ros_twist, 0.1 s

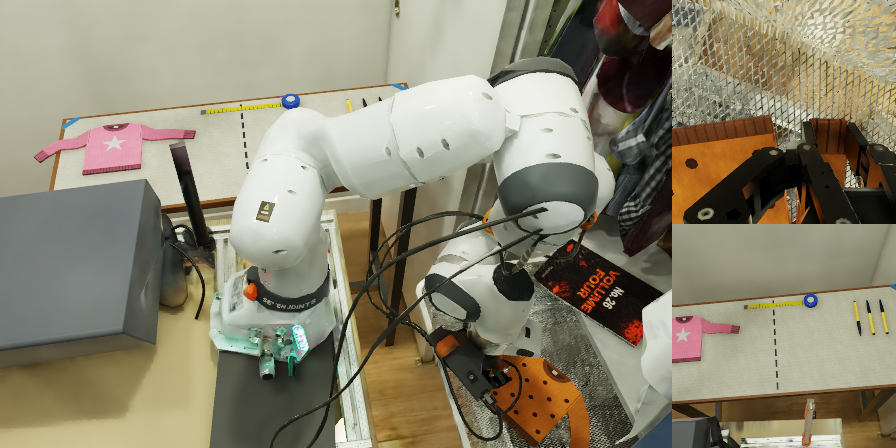R -24 -345 -185, 0 1 -100, 86 50 0, 27. Camera -564 -47 932, 65 -2 -76, -3 -100 0

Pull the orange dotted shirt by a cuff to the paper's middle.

twist: {linear: {x: 0.001, y: 0.000, z: 0.031}, angular: {x: 0.00, y: 0.00, z: 0.00}}
gripper: {position: 0.000}
